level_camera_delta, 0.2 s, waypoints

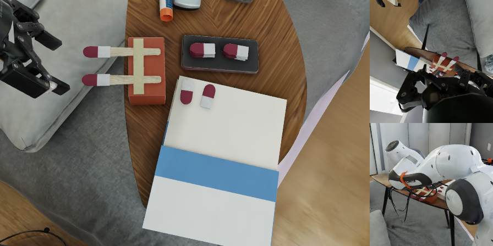R -181 501 228, 48 87 -7, -29 23 93, 88. Camera 629, 3 96 27, 100 -3 0

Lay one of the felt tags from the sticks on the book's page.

R530499516518519487500
